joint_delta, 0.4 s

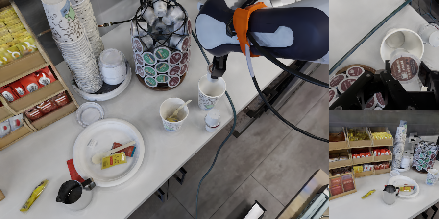R joints -5 7 -12 -121 4 129 -62, 536 -162 195, -1 3 -100, -65 76 3, 45. Camera 294 238 805, 35 -29 -89, -65 -76 0

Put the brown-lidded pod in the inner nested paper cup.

R505491501462483536524485
